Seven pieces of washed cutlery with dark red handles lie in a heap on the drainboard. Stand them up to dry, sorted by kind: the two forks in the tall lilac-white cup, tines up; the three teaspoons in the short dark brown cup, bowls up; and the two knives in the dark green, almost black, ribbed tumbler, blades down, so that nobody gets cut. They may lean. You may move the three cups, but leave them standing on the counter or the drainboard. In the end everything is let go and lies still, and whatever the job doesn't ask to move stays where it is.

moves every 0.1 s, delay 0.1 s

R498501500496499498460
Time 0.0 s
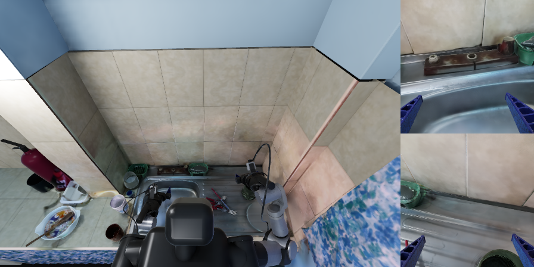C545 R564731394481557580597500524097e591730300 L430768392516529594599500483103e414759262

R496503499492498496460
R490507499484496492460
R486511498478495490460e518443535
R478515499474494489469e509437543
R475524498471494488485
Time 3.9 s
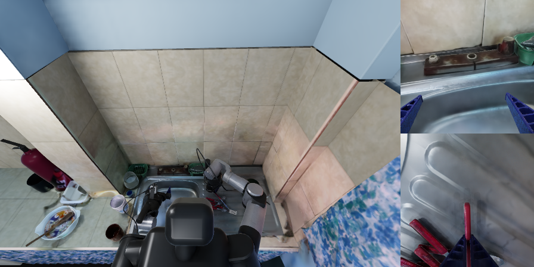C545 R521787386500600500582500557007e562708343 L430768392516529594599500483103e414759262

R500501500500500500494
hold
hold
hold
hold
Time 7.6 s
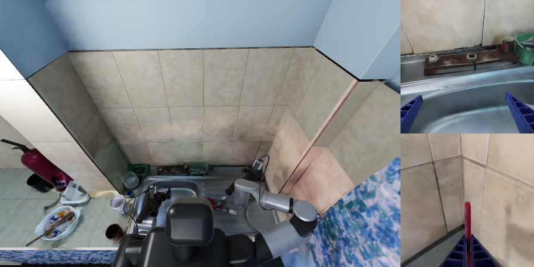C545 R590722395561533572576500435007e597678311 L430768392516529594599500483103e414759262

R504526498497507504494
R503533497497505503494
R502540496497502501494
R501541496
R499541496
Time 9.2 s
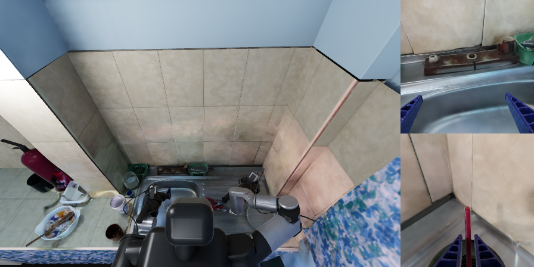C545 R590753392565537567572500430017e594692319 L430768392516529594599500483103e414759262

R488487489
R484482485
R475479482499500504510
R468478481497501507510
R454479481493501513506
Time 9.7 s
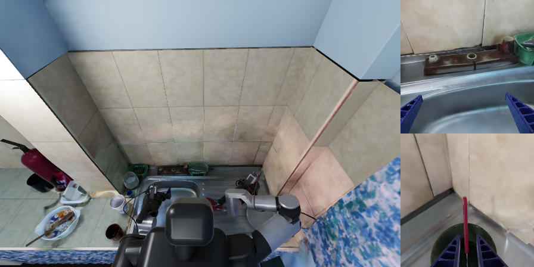C545 R580746383564544564570502429026e592688322 L430768392516529594599500483103e414759262

R446480481490501516500
R438489483489502520500
R435498483488503522500
R435507484487504522500e479488517
R437514485486505522500e479491516
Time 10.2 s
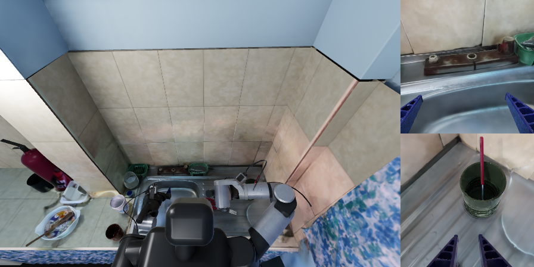C545 R546745370542581542563507423027e581678332 L430768392516529594599500483103e414759262

R440520485485505521500
R441525485485505520500
R443531484484506519500
R445535484484507519500
R449540485484507518500
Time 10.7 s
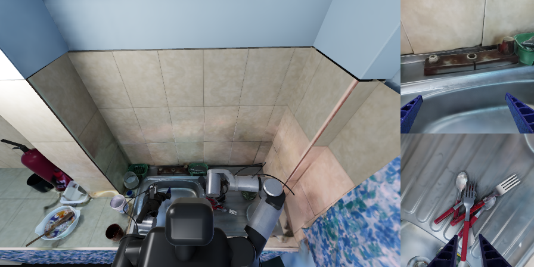C545 R518759362515598515553505416027e574682338 L430768392516529594599500483103e414759262

R452543485483507517500
R473526491490504510500
R495508498497502502500
hold
hold
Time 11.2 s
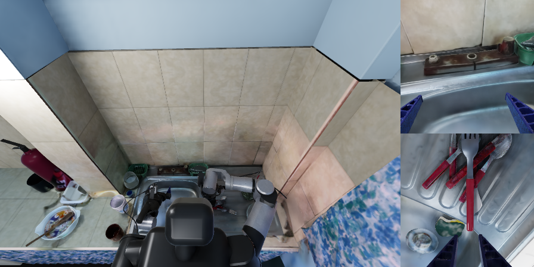C545 R506770358501600500548500412027e570692341 L430768392516529594599500483103e414759262

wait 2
R499507499
R498513498
R497525495
R496534494500501501500
R497534494
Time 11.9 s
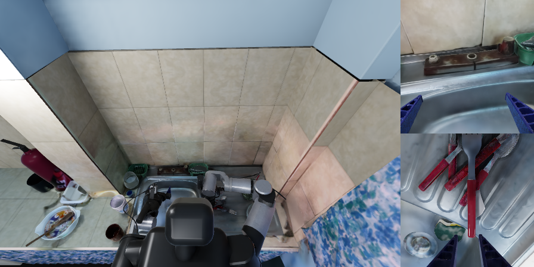C545 R505779357500600501547501412027e570696341 L430768392516529594599500483103e414759262

R498530495
R498523497
R499518497
R500509500500500500473
R502503500500500500473e501507498
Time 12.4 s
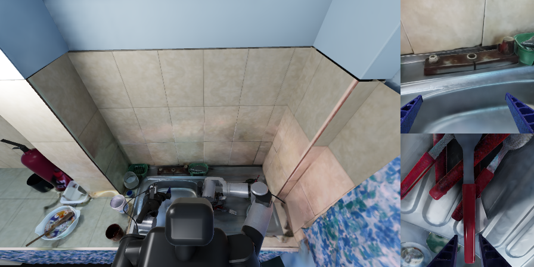C545 R504790356500600500547500412013e569702341 L430768392516529594599500483103e414759262

R501501501500500500487e502505498
R499500500500500500488
R499500500500500500488
R499500500500500500488
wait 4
R500497500 L501497498498502497460
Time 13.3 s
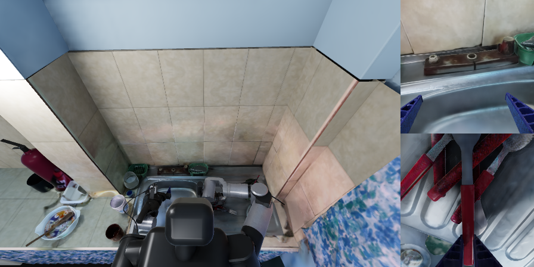C545 R504790356500600500547500412013e569703341 L430768392516529594599500483103e411758263

R500494500 L503494497495504493460
R500486500501498501490 L504484494491507488460
R500480501501496502490 L506478491488510483462e444483520
R496479502503488504490 L505473489486512482474e439477526
R494479504504481506490 L506473487483513482489
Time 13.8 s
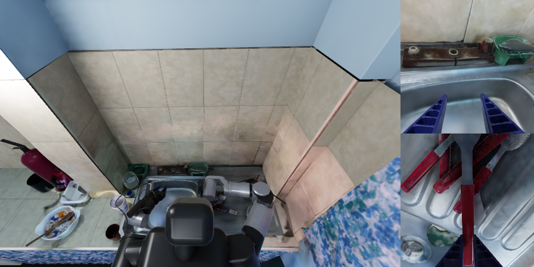C545 R503783356497600502555503416013e571700340 L434762387540540582590469471034e395753271

R489482504506476508490 L506471488481512482500
R486484506507472509490 L506472488479512483500
R482484505508471509490 L507473488478512485500
R479483507510472509490e504505497 L507474489477511486500
R474482508511472509490e500507500 L508476490476511486500
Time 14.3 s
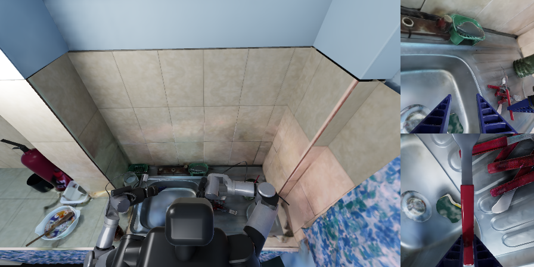C545 R495774359478597509587524457013e573697339 L440748378571550550567430474033e377741288

R470483509512473509490 L509478491476511487500
R466482511513473508490 L505488496486507493500
R464482511514473507490 L500497501497502499500
R461481513516473507490
R460482513517474507490
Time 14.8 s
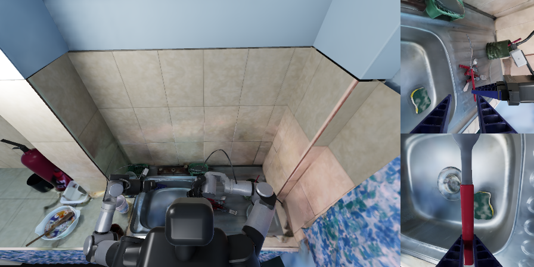C545 R477765364458589516590541513013e569699341 L442742376581549532556419484033e375735300

R460483513518475506490
R462484513519476505490
R465484512520476505490e485509505
R467486511520476504490e487510504
R481492505511487502490
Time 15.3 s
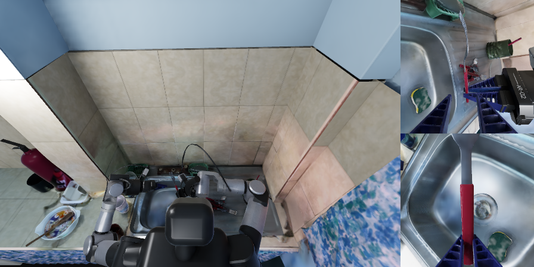C545 R457757370440577522567533566013e562701344 L442742376581549531556419484033e375735300

R496497502502498501490
hold
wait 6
L503502501
L506503502
L510506505
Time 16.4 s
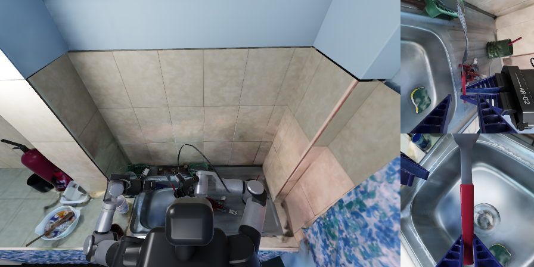C545 R456756371439576522566533568013e561702345 L443743376581550531556419484033e375735301

L513509507
L516511507499500500500
L516511507
L515510506
L514509506
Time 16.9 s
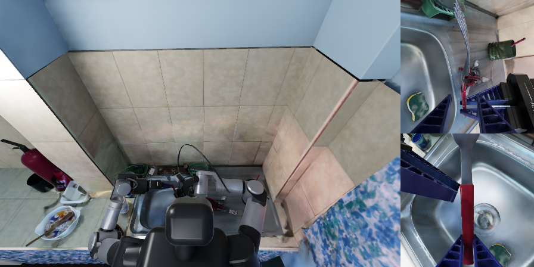C545 R456756371439576522566533568013e561702345 L451748379581550531556419484033e378737303

L509505504500500500468
L504502502500500500468
L501501502500499500482
L501500501500499500495
L500500501500500500495
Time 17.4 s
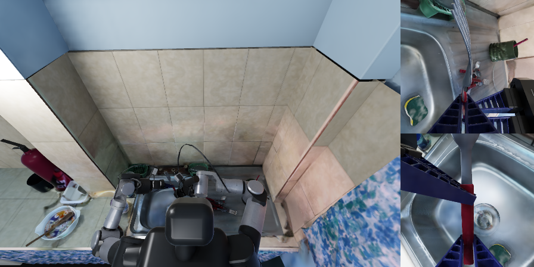C545 R456756371439576522566533568013e561702345 L453749380581551531557419484006e380738304

L500500500500500499495
hold
hold
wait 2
R499500499500500500515
R500499499500500500515
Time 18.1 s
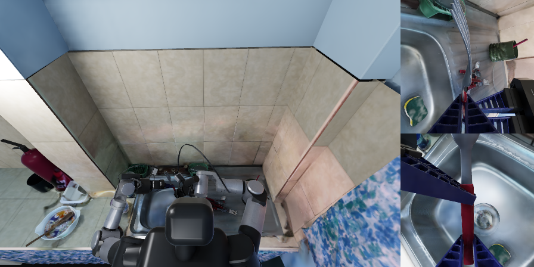C545 R456756370439576522566533568020e561701345 L453749380581550531556419484006e379738304

R504495498501500500512
R507492498
R519490497500498495500 L491498499502499503495
R530490496500496491500 L482495497504499505495
R543496499501492486500 L463490494509499509495
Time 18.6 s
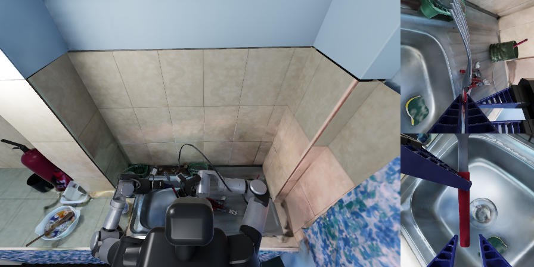C545 R463752369443580520565529570027e564698344 L450748380579552533559421482006e377737301

R553505499501489481500 L450487491512499512495
R559513502500489479500 L441485491513498514495
R561520502499488478500e506498497 L439484490513498514495
R561525502497488478500e503504498 L437484490512498515495
R558526501496487479500 L436485490511499515495
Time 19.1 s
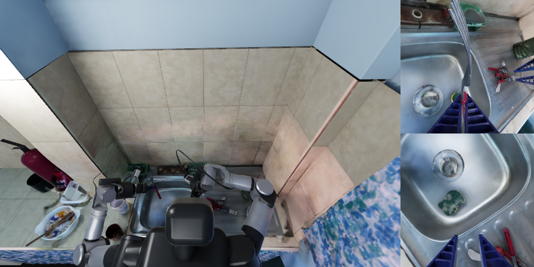C545 R493760368473596509552506585027e568692342 L420740374564560547576444467006e369729290

R557530501495486478500 L436485491511499516495
R557533501494485477500 L435486492510498516495
R533520500496492487500 L434488492510498517495
R510506500499499496500 L433489491510498518495
L433491491510499521495e494484476
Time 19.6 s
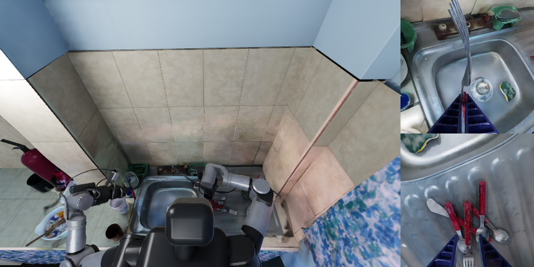C545 R513771369499600500536500593027e567694343 L386734369544566560589478459006e364723279

L433492491510499523495e495485475
L461497494505499513495
L490499498
hold
hold
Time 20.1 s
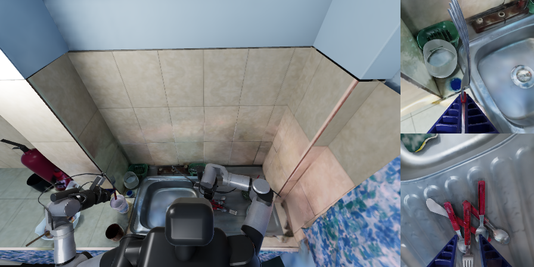C545 R513771369500600500536500593027e566695343 L370732367530568566591500459006e364720272

hold
R498504503 L499504498
R497509505 L498508496
R494517509 L498518495
R492524512499499500500 L498526495
R491529514 L499536496e510514484
R491530514 L500541497e512516485
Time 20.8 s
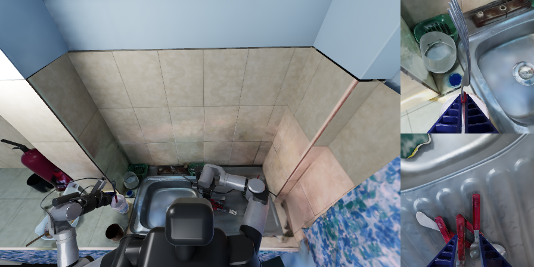C545 R509780374500600501535500594027e562699345 L369742365530568567591500459006e367725269

R494527510499500500500 L500542497
R497524506 L501537499
R499519503 L500532499
R500514500 L501529499
R501510499 L500517499500500501514
